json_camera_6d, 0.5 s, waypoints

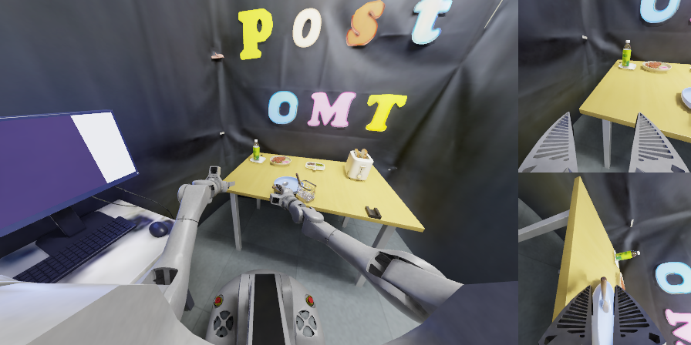R 111 105 937, -21 -21 95, 15 -97 -18, 41. L -210 61 881, -1 -2 100, 100 2 1, 119. Base. Camera 588, 0 -89 -46
{"right": {"position": [0.111, 0.105, 0.937], "rotation": [-0.964, -0.109, -0.241, 0.155, -0.971, -0.181], "gripper": 0.041}, "left": {"position": [-0.210, 0.061, 0.881], "rotation": [0.018, -1.000, -0.019, 1.000, 0.018, 0.008], "gripper": 0.119}, "base": [0.000, 0.000, 0.000]}

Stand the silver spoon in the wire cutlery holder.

{"right": {"position": [0.101, 0.094, 0.975], "rotation": [-0.963, -0.101, -0.248, 0.149, -0.972, -0.182], "gripper": 0.042}, "left": {"position": [-0.210, 0.061, 0.881], "rotation": [0.018, -1.000, -0.019, 1.000, 0.018, 0.008], "gripper": 0.119}, "base": [0.000, 0.000, 0.000]}
